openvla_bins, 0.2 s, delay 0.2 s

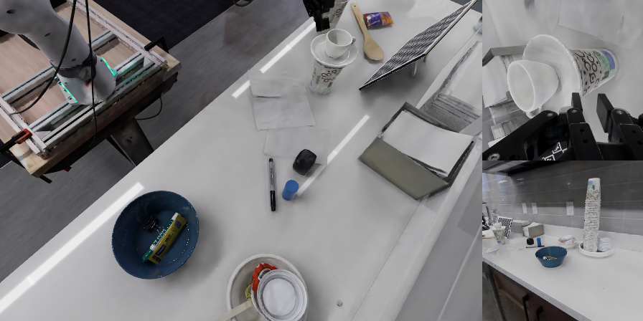R 217 -359 694, 24 92 32, -20 -28 94, 22. Camera 605, 0 -45 -89

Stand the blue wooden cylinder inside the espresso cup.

119 163 108 145 124 131 84
